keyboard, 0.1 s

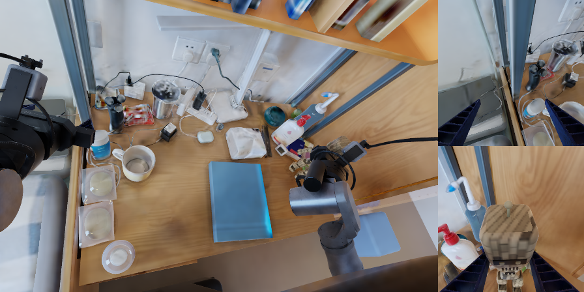R 576 497 311, 66 31 68, 72 0 -70, 55. L -166 481 273, 7 58 81, 100 0 -9, 103. Camera 696, 32 83 45, 93 -36 0

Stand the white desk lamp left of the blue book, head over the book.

R> x41
